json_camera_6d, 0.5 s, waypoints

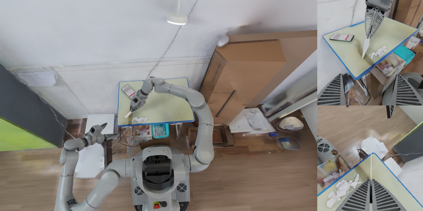R -212 38 1349, -47 55 69, -73 -68 4, 1. L -339 174 1250, 48 -20 85, 78 54 -31, 119. Camera 1327, -2 -47 -88
{"right": {"position": [-0.212, 0.038, 1.349], "rotation": [-0.487, 0.485, -0.726, -0.734, -0.678, 0.039], "gripper": 0.001}, "left": {"position": [-0.339, 0.174, 1.250], "rotation": [0.402, -0.815, -0.417, 0.781, 0.543, -0.309], "gripper": 0.119}}

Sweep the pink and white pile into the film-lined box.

{"right": {"position": [-0.207, 0.052, 1.364], "rotation": [-0.480, 0.485, -0.731, -0.734, -0.678, 0.033], "gripper": 0.000}, "left": {"position": [-0.339, 0.174, 1.250], "rotation": [0.402, -0.815, -0.418, 0.780, 0.544, -0.309], "gripper": 0.119}}
